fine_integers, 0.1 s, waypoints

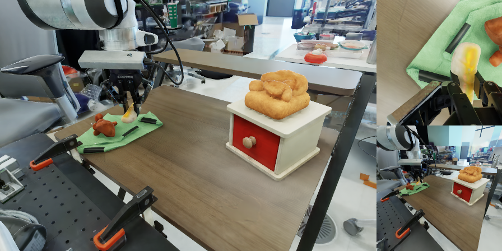R 511 155 48, -4 2 -100, -64 77 4, 24. Camera 233 -353 325, 60 62 -51, 69 -72 -5
51119,15465,4777,10552,-29310,-496,2417

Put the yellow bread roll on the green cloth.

50080,15188,3544,10376,-29567,-47,13
